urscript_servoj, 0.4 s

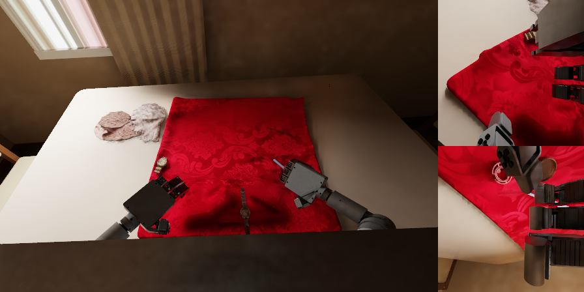R joints -119 75 -120 119 19 -11 102, 408 -317 43, 41 -49 -77, -90 -38 -23, 0, tips -61 -85 118, -59 -91 115, -32 -94 96, -6 -90 64. L joints -41 -108 -98 123 -88 -55 -55, 295 173 93, 3 7 -100, 97 -24 1, 85, tips -58 67 139, -77 161 130, -56 189 129, -11 105 32. Torso joints 60. Base. Camera 55 3 717, 62 -1 -78, -3 -100 -2
servoj([-2.0831, 1.3139, -2.1023, 2.0695, 0.3400, -0.1919, 1.7866]) # right
rq_move(255) # right
set_thumb([-0.061, -0.085, 0.118]) # right
set_index([-0.059, -0.091, 0.115]) # right
set_middle([-0.032, -0.094, 0.096]) # right
set_ring([-0.006, -0.090, 0.064]) # right
servoj([-0.7190, -1.8803, -1.7142, 2.1462, -1.5331, -0.9577, -0.9521]) # left
rq_move(87) # left
set_thumb([-0.058, 0.067, 0.139]) # left
set_index([-0.077, 0.161, 0.130]) # left
set_middle([-0.056, 0.189, 0.129]) # left
set_ring([-0.011, 0.105, 0.032]) # left
set_torso([0.060])
set_base([0.000, 0.000, 0.0000])

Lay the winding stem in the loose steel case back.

servoj([-2.0777, 1.3291, -2.0994, 2.0673, 0.3321, -0.2018, 1.7872]) # right
set_middle([-0.031, -0.094, 0.096]) # right
rq_move(84) # left
set_index([-0.076, 0.160, 0.130]) # left
set_middle([-0.056, 0.188, 0.129]) # left
set_base([0.000, 0.000, -0.0007])
